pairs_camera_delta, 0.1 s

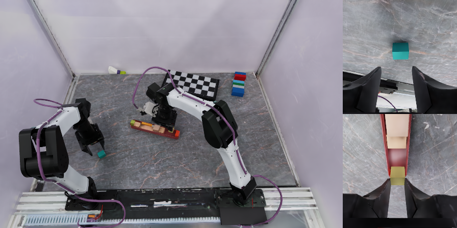R -4 62 975, -9 54 84, 29 -79 54, 23. L -335 161 920, 3 60 80, 85 -43 30, 49. Camera 906, 0 -57 -82

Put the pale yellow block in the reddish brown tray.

R: position x=+5 y=+6 z=+3 rotation rx=-0.1 ry=-0.2 rz=-1.0 grip=-10 | L: position x=+4 y=+4 z=+10 rotation rx=-0.4 ry=-0.1 rz=+0.3 grip=+1
